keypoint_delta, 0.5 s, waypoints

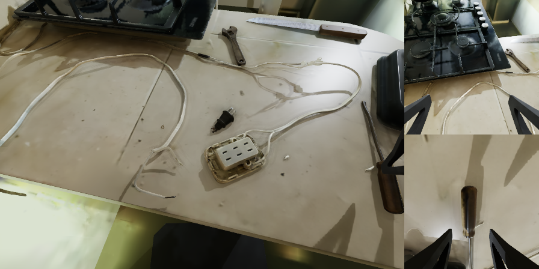R 299 256 86, -1 100 0, -96 -1 28, 47. L -239 39 321, 32 57 76, 92 0 -38, 99. Base. Camera 304, -1 86 51, 100 1 0

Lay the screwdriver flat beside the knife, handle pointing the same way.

R501512499507499502498500503 L500500500500500500500500500
